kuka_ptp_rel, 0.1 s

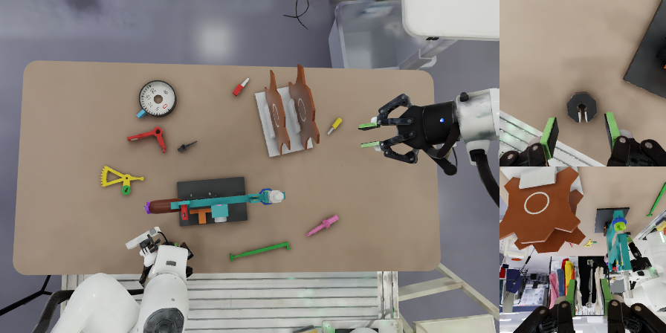R joints -65 24 72 -97 27 103 85, 598 -277 308, -6 75 -66, -100 -9 0, 27. L joints -21 -17 -22 -157 16 144 -89, 321 170 47, 21 15 -97, 57 -82 0, 54. Camera 476 10 1020, 8 -6 -99, 0 -100 6

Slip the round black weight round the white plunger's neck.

R: GRIP(27.5)
L: PTP_REL {A1 0.33, A2 0.44, A3 -0.11, A4 -0.02, A5 0.60, A6 0.39, A7 -0.41}
L: GRIP(54.9)
